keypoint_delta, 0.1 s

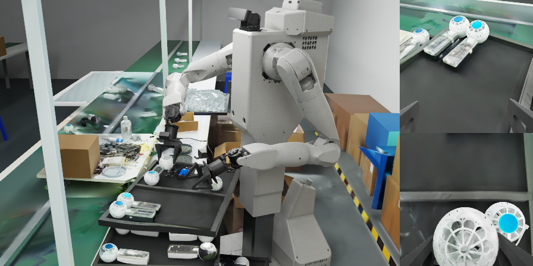R -143 723 1634, -12 82 -56, -98 -1 21, 62. L -36 744 1472, -88 36 -31, -32 1 95, 89. Camera 907, 0 34 94, 100 0 0

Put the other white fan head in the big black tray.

R500537481493499503518499493
